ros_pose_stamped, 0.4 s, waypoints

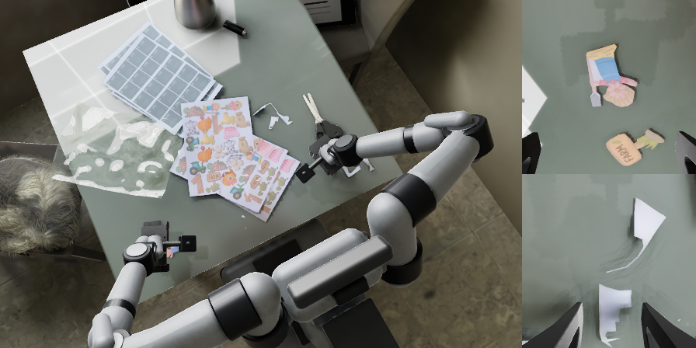R 276 -214 19, 0 -1 -100, 98 20 0, 38. L 265 318 56, 1 0 -100, -91 41 -1, 86. Camera 33 128 1391, 21 -11 -97, -46 -89 0
right_pose: {position: {x: 0.2762, y: -0.2145, z: 0.0185}, orientation: {x: 0.634, y: 0.774, z: -0.004, w: 0.004}}
right_gripper: {position: 0.0376}
left_pose: {position: {x: 0.2645, y: 0.3176, z: 0.0560}, orientation: {x: -0.541, y: 0.841, z: -0.003, w: 0.002}}
left_gripper: {position: 0.0864}

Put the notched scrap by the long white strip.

right_pose: {position: {x: 0.2781, y: -0.2109, z: 0.0105}, orientation: {x: 0.633, y: 0.774, z: -0.002, w: 0.004}}
right_gripper: {position: 0.0383}
left_pose: {position: {x: 0.2642, y: 0.3177, z: 0.0567}, orientation: {x: -0.543, y: 0.840, z: 0.000, w: 0.002}}
left_gripper: {position: 0.0870}
